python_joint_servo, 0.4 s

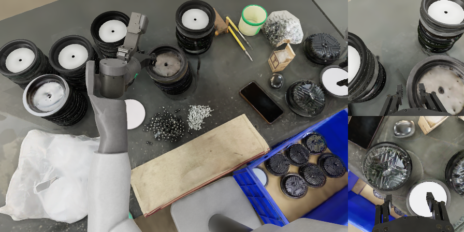R joints 0 110 -4 -88 42 37 73, 376 -474 155, 19 20 -96, 73 -69 0, 63. L joints -78 19 52 -54 -41 59 -27, 692 69 165, 56 -48 -67, -65 -76 1, 30. Camera 267 159 790, 30 -12 -95, -41 -91 -1
right.servo_j([-0.006, 1.923, -0.066, -1.538, 0.741, 0.647, 1.282])
right.gripper.move(0.063)
left.servo_j([-1.355, 0.331, 0.902, -0.941, -0.718, 1.034, -0.471])
left.gripper.move(0.030)

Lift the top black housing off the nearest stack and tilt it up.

right.gripper.move(0.062)
left.servo_j([-1.339, 0.337, 0.900, -0.950, -0.718, 1.025, -0.461])
left.gripper.move(0.031)
